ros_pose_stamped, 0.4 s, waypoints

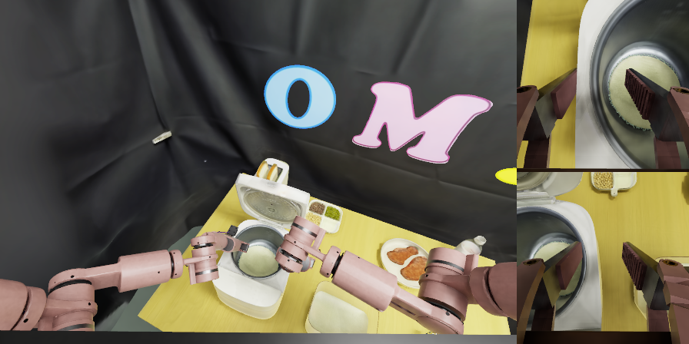R 432 -128 211, 46 -20 -86, -43 -90 -2, 48. L 514 78 145, 46 -17 -87, -38 -92 -2, 52. Base. Camera 60 -1 975, 70 0 -71, 1 -100 0
right_pose: {position: {x: 0.4322, y: -0.1277, z: 0.2109}, orientation: {x: 0.941, y: -0.215, z: 0.256, w: 0.047}}
right_gripper: {position: 0.0482}
left_pose: {position: {x: 0.5135, y: 0.0782, z: 0.1446}, orientation: {x: 0.948, y: -0.190, z: 0.253, w: 0.041}}
left_gripper: {position: 0.0516}
base: {forward: 0.0000, left: 0.0000, turn_left: 0.000}

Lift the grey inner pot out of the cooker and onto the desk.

right_pose: {position: {x: 0.4328, y: -0.1274, z: 0.2066}, orientation: {x: 0.942, y: -0.211, z: 0.256, w: 0.047}}
right_gripper: {position: 0.0500}
left_pose: {position: {x: 0.5134, y: 0.0784, z: 0.1451}, orientation: {x: 0.948, y: -0.188, z: 0.253, w: 0.043}}
left_gripper: {position: 0.0500}
base: {forward: 0.0000, left: -0.0001, turn_left: 0.000}
